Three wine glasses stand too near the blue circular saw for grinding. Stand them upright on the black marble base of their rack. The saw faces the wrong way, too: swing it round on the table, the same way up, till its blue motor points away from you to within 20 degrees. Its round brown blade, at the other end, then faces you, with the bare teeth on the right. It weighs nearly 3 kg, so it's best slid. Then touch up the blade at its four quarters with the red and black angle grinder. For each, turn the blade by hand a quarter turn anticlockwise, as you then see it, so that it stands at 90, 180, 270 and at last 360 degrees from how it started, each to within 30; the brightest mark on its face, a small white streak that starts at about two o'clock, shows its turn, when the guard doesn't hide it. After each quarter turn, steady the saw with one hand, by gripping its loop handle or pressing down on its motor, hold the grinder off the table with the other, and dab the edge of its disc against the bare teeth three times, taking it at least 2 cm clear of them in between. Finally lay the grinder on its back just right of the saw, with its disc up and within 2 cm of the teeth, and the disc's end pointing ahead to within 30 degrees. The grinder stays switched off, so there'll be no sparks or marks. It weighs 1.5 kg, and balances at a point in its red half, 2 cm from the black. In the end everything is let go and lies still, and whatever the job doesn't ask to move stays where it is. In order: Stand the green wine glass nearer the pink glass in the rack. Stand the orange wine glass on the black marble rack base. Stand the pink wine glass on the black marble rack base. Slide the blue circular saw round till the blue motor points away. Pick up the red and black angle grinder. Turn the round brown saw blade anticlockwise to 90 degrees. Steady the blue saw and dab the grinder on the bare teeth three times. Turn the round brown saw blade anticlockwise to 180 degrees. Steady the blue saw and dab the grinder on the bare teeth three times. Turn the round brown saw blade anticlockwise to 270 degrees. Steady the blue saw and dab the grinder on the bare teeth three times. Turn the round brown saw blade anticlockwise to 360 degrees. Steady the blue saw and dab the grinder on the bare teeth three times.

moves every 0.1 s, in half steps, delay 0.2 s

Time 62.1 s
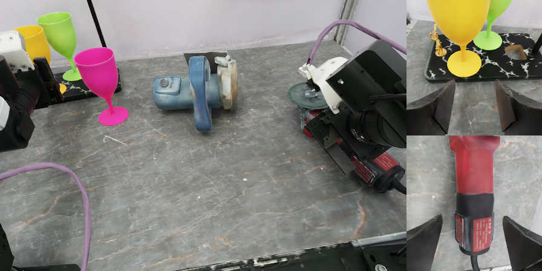C543 R566592343509566574581452533080 L401590394480508598598497520055

L581504448499564506500
L583508452501564506500
L580518458501564506500
L579526461501564504500
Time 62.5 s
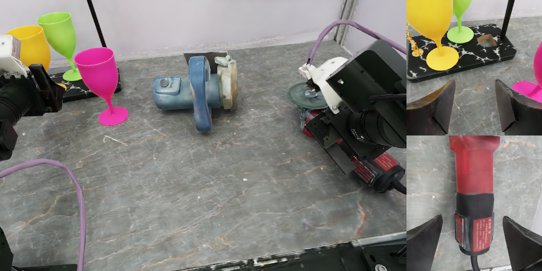C543 R566592343509566574581452533080 L410589388506507600600496494055

L576542469498564504500
L576552475498564504500
L568548486500560504505
L557540497505554505505
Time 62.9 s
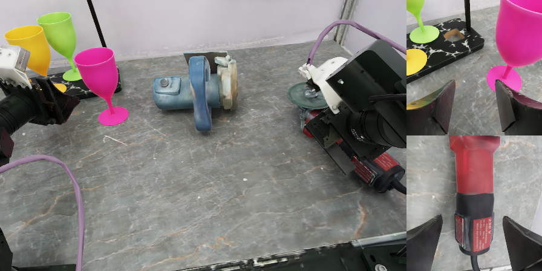C543 R566592343509566574581452533080 L420593384534508594594496466055

L545532497505546505500
L537526496505538505500
L531522496503532504500
L525520497501526504500
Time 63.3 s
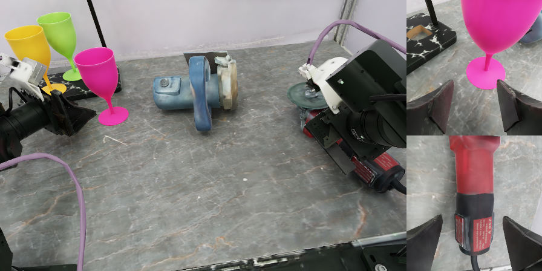C543 R566592343509566574581452533080 L427600385556507583583496445060

L523522497500522502500
L521524495498520502500
L521528493494518499500
L519528494494516499500
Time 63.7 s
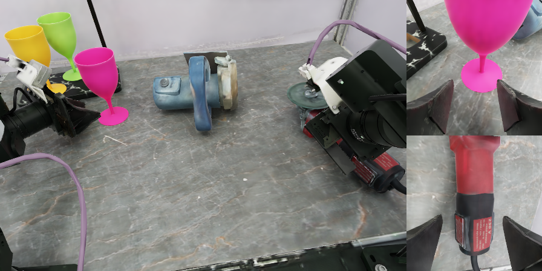C543 R566592343509566574581452533080 L429601386564506577577500436060

L517526494494514499500
L515522492492512499500
L515518490492508499500
L513516490492506499500
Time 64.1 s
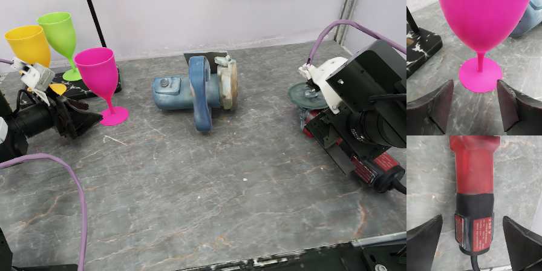C543 R566592343509566574581452533080 L430603387568505573573501432060

L511516489492506499500
L511516489492506499500
L511514489492504497500
L509510493492502497500
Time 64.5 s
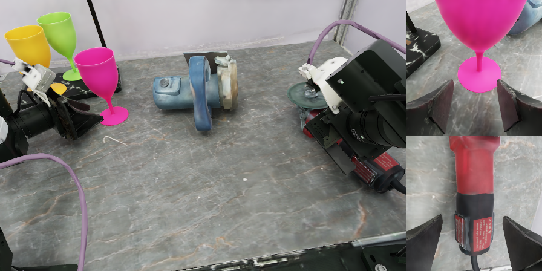C543 R566592343509566574581452533080 L431604387570506572572501430060

L507506495
L504506497
hold
hold
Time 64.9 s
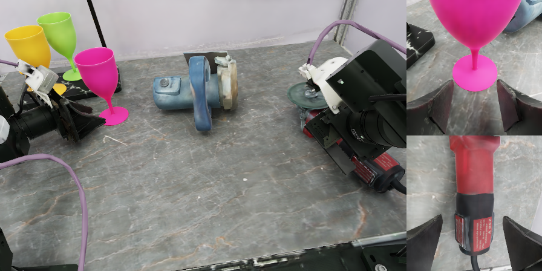C543 R566592343509566574581452533080 L432606386571507570571499429060

hold
L505500505
L513502510
L524502519500500500495
L525504529500498500495
L520500535
